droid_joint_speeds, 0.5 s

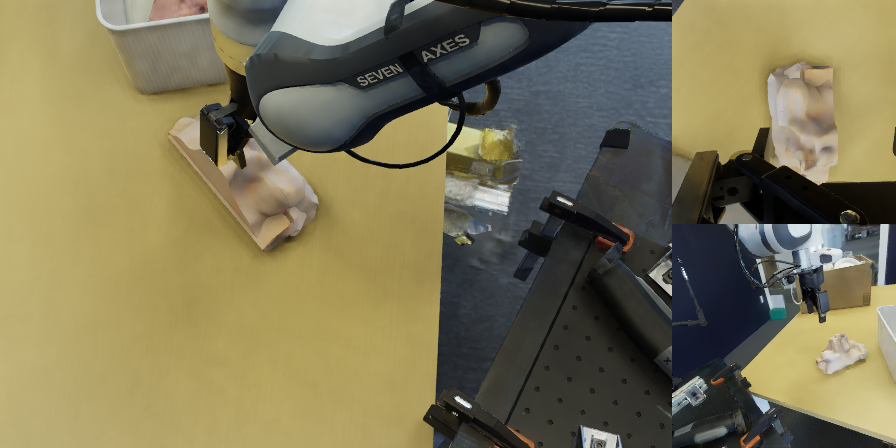R joints -13 32 15 -108 -11 138 28, 638 16 221, -1 0 -100, 35 94 0, 86. Camera 352 368 1006, 21 -35 -91, -86 -52 0

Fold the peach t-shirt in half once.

[0.00, 0.00, 0.00, 0.00, 0.00, 0.00, 0.00, 0.01]
